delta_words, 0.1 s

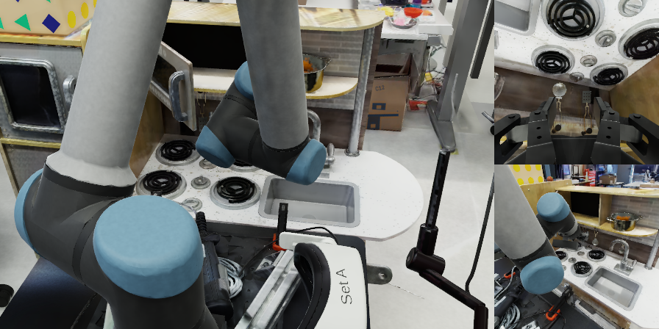R -27 555 975, -16 71 69, -97 0 -23, 42. Camera 786, 0 56 83, 100 0 0

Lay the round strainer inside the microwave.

R right 8 down 10 away 21 ccw 1 close 1
